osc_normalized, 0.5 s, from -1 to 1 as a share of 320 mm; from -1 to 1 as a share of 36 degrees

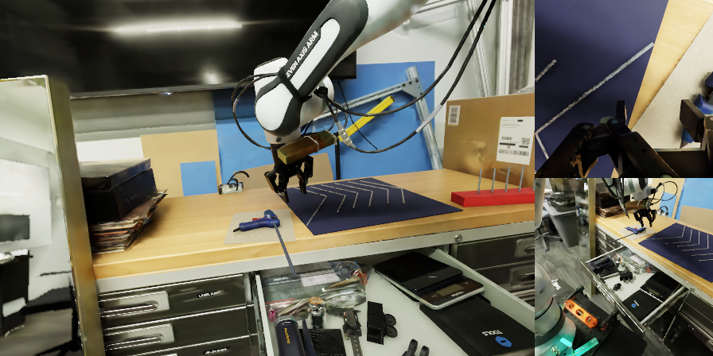R 703 71 83, 17 -21 -96, -10 97 -23, 51. Camera 73 357 298, 92 -31 -23, -33 -94 -7

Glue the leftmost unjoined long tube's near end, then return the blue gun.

[0.006, 0.109, -0.010, 0.012, 0.224, 0.649, -0.19]
